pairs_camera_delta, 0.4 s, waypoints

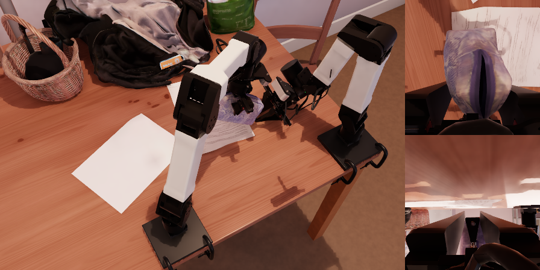R 175 -57 1388, -82 53 23, 34 77 -54, 21. L 88 -83 1276, -10 59 80, -34 -78 53, 52. Camera 1146, 0 -56 -83

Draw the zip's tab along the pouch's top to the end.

R: position x=+12 y=+0 z=+4 rotation rx=+3.5 ry=+9.4 rz=-6.1 grip=-3 | L: position x=-5 y=+6 z=+13 rotation rx=+4.9 ry=+9.3 rz=-5.9 grip=-41
